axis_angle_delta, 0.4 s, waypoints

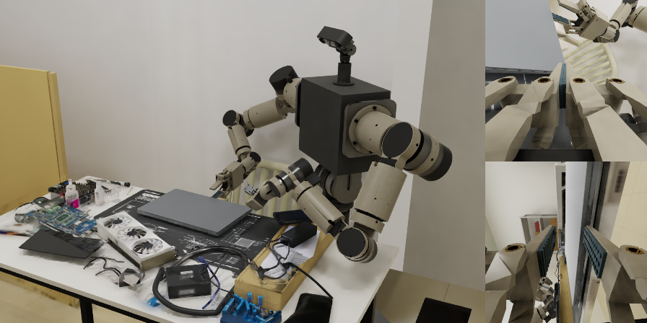R 406 -159 38, 75 66 -10, -8 -7 -99, 31. L 342 47 80, -9 -86 -51, -74 -28 61, 0. Camera 948 1613 831, -32 -88 -34, -94 34 0

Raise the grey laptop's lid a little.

right position: 0.7 0.6 1.4; rotation: 0.79 -0.61 0.07 0.8; gripper: 3.1
left position: 0.0 0.0 -0.6; rotation: 0.48 -0.81 -0.33 0.1
